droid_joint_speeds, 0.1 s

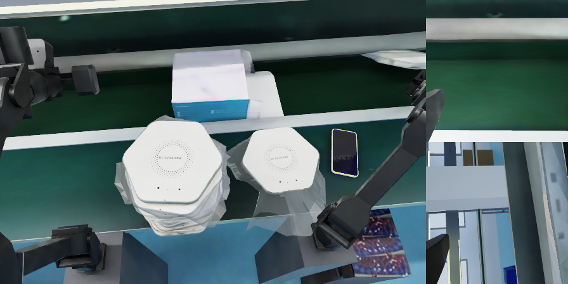R joints -47 132 88 34 -15 87, 469 -751 147, 83 -53 -18, -15 9 -98, 86. L joints 0 70 73 -43 0 0, 355 308 288, 77 1 -64, 1 -100 -1, 86. Camera -124 2 764, 50 -4 -86, -9 -100 0

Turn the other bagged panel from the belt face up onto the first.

[0.04, 0.05, -0.06, 0.43, 0.06, 0.09, 0.00, 0.00, 0.00, 0.00, 0.00, 0.00, 0.00, 0.00]
